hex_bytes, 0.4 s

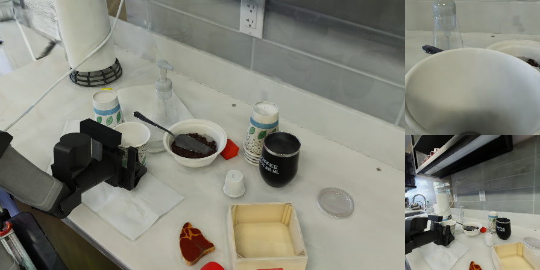R -168 674 698, 52 25 81, 84 0 -54, 66. Camera 696, 0 64 77, 100 0 0

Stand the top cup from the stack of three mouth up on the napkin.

7D97FF80980D807809227
